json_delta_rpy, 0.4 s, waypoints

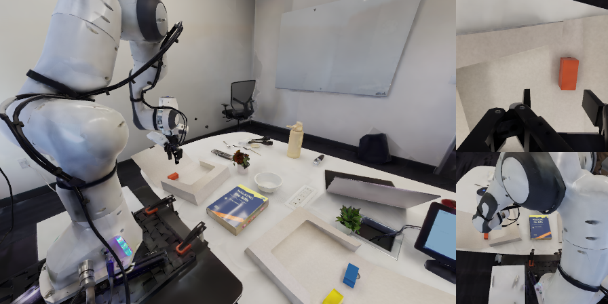R 393 379 163, -3 9 -100, -7 99 9, 60. Camera -16 -464 644, 63 64 -44, 70 -71 -2

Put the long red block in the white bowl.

{"arm": {"position": {"x": 13.4, "y": 60.2, "z": -102.8}, "rotation": {"roll": 0.4, "pitch": -1.1, "yaw": 0.0}, "grip": 0.67}}
